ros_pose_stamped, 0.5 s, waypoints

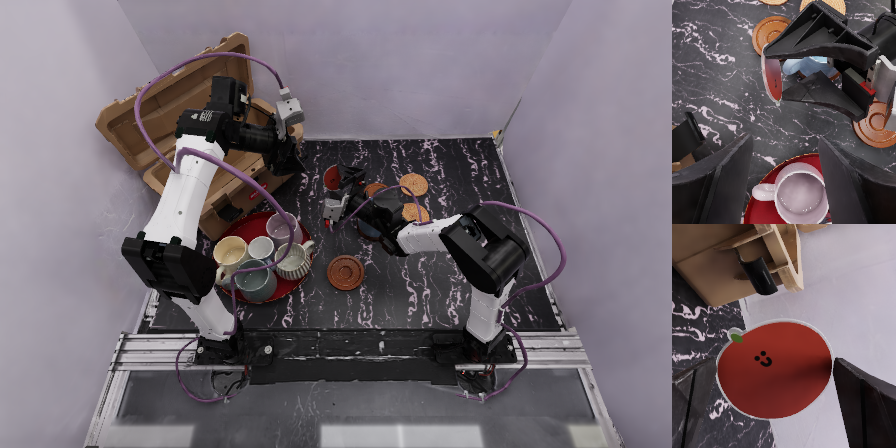R 410 42 184, 61 79 3, 30 -27 92, 87. L 378 125 311, 28 -80 -53, -95 -33 0, 47. Camera -125 23 852, 51 2 -86, 0 -100 -3
right_pose: {position: {x: 0.4097, y: 0.0418, z: 0.1841}, orientation: {x: 0.357, y: 0.600, z: 0.710, w: 0.088}}
right_gripper: {position: 0.0872}
left_pose: {position: {x: 0.3777, y: 0.1252, z: 0.3108}, orientation: {x: 0.711, y: -0.507, z: 0.398, w: 0.282}}
left_gripper: {position: 0.0473}

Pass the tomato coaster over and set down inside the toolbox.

right_pose: {position: {x: 0.3970, y: 0.0626, z: 0.2201}, orientation: {x: 0.281, y: 0.594, z: 0.747, w: 0.101}}
right_gripper: {position: 0.0820}
left_pose: {position: {x: 0.3887, y: 0.1243, z: 0.3043}, orientation: {x: 0.713, y: -0.504, z: 0.401, w: 0.276}}
left_gripper: {position: 0.0475}
